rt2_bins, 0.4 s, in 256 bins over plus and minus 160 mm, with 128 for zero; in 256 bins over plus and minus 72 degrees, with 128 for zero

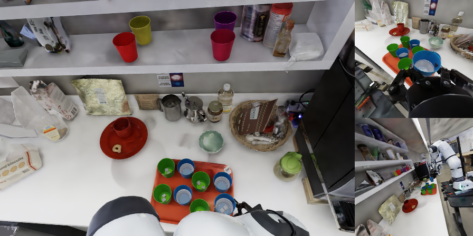R 344 -266 153, 71 47 -53, 55 -84 -2, 68. Camera 138 -199 1029, 56 12 -82, 7 -99 -11

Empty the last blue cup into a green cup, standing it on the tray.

0 129 127 128 128 128 127 173
